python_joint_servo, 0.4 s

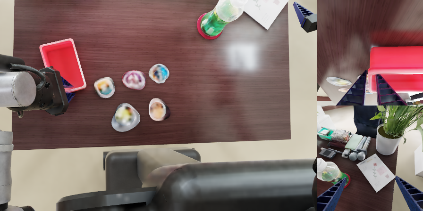R joints 0 -48 -12 -128 -51 60 -86, 442 -305 261, 79 24 -57, 30 -96 1, 103. L joints 9 41 6 -105 63 81 -15, 237 311 36, 9 -33 -94, 96 27 0, 20. Camera 143 212 865, 6 -18 -98, -2 -98 18
right.servo_j([0.003, -0.841, -0.209, -2.229, -0.886, 1.047, -1.497])
right.gripper.move(0.103)
left.servo_j([0.165, 0.711, 0.113, -1.826, 1.102, 1.408, -0.260])
left.gripper.move(0.020)

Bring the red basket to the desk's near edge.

right.servo_j([0.009, -0.841, -0.205, -2.236, -0.888, 1.050, -1.499])
left.servo_j([0.168, 0.716, 0.119, -1.841, 1.106, 1.416, -0.270])
left.gripper.move(0.000)
